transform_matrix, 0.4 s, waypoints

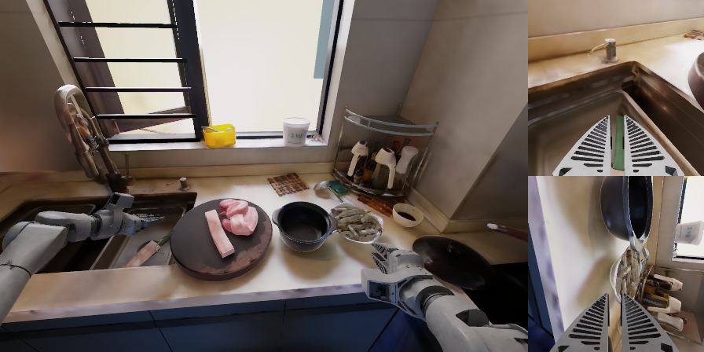R 431 -298 83, 86 -11 -51, 51 3 86, 20. L 661 431 -22, 73 -32 -60, -40 -92 0, 19. Base. Camera 46 23 580, 84 -1 -54, 0 -100 1
right matrix: 0.079 0.511 0.856 0.431 0.993 0.034 -0.112 -0.298 -0.086 0.859 -0.505 0.083; gripper: 0.020
left matrix: 0.550 -0.403 0.731 0.661 -0.241 -0.915 -0.324 0.431 0.799 0.002 -0.601 -0.022; gripper: 0.019
base: 0.000 0.000 0.000

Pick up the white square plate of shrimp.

right matrix: 0.077 0.512 0.856 0.458 0.993 0.041 -0.114 -0.306 -0.094 0.858 -0.505 0.068
left matrix: 0.550 -0.403 0.731 0.661 -0.241 -0.915 -0.323 0.431 0.799 0.002 -0.601 -0.021; gripper: 0.021
